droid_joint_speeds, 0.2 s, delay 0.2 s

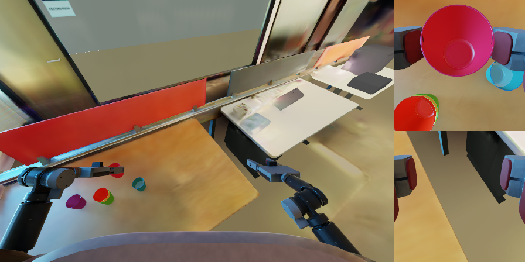R joints -108 92 -112 109 -27 -49 -156, 529 -398 206, 72 2 -69, 2 -100 -1, 105. L joints -86 -84 92 -116 -5 82 -4, 474 502 212, 51 -3 -86, -4 -100 1, 61. Torso joints 283. Base. Camera 78 2 971, 69 0 -73, 0 -100 0

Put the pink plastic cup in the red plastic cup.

[0.00, 0.00, 0.00, 0.00, 0.00, 0.00, 0.00, 0.01, 0.63, 0.25, -0.81, -0.28, -0.74, -0.11, 0.52, 0.90, 0.000, 0.001, 0.000, 0.01]
